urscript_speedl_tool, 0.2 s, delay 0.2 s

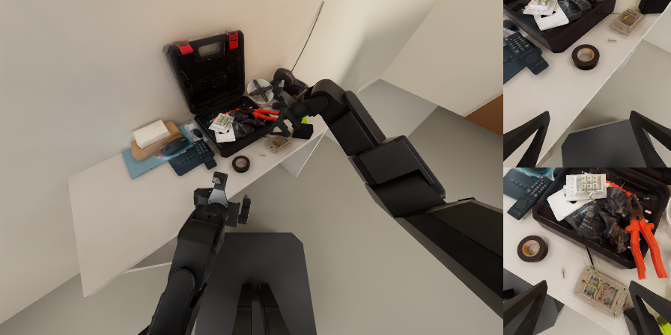R 92 363 395, -56 79 26, 42 0 91, 99. L -68 409 140, 15 67 73, 98 0 -21, 99. Base. Camera 502, 0 87 50, 100 0 0

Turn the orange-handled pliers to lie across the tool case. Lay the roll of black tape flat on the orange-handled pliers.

speedl(in_tool([0.000, 0.000, 0.000, 0.00, 0.00, 0.00]), a=5) # right
rq_move(0) # right
speedl(in_tool([0.000, 0.000, 0.000, 0.00, 0.00, 0.00]), a=5) # left
rq_move(2) # left
set_base([0.045, -0.016, 0.03])
